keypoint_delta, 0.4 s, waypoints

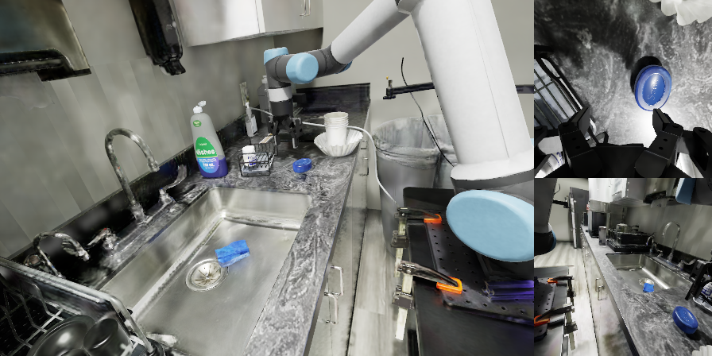R 21 324 873, 0 100 0, 76 0 -65, 70. Camera 574, -7 46 89, 99 15 0

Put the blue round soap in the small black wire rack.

R548522482514500508486500492
